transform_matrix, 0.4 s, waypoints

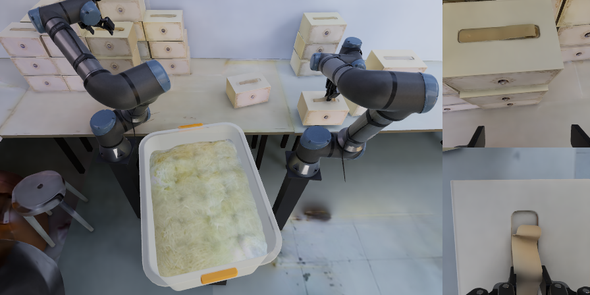R 341 -606 158, 0 0 -100, -99 -11 0, 27. L 373 541 420, 47 1 -88, 3 -100 0, 88. Camera -777 -98 1057, 63 3 -78, 8 -100 2
right matrix: 0.114 -0.993 0.001 0.341 -0.993 -0.114 0.005 -0.606 -0.005 -0.002 -1.000 0.158; gripper: 0.027
left matrix: 0.880 0.027 0.474 0.373 0.026 -1.000 0.009 0.541 0.474 0.005 -0.880 0.420; gripper: 0.088

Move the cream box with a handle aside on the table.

right matrix: 0.112 -0.994 -0.001 0.341 -0.994 -0.112 0.005 -0.606 -0.005 0.001 -1.000 0.149; gripper: 0.000
